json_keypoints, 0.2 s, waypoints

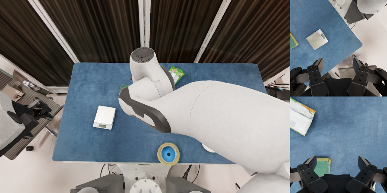R 486 2 138, -1 -1 -100, -99 13 0, 85. L 281 310 389, 3 2 -100, -77 64 -1, 60. Camera 194 -12 846, 38 2 -92, 3 -100 0
{"right": {"points": [486.5, 3.4, 258.0, 537.9, -5.0, 137.8, 433.8, 8.5, 138.2]}, "left": {"points": [276.8, 307.0, 508.4, 249.8, 335.3, 388.1, 311.5, 283.8, 389.0]}}

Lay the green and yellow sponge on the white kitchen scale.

{"right": {"points": [546.3, 74.3, 205.1, 597.3, 64.3, 84.9, 494.1, 83.2, 85.3]}, "left": {"points": [280.3, 355.9, 550.3, 244.7, 374.2, 430.2, 315.7, 336.9, 430.3]}}
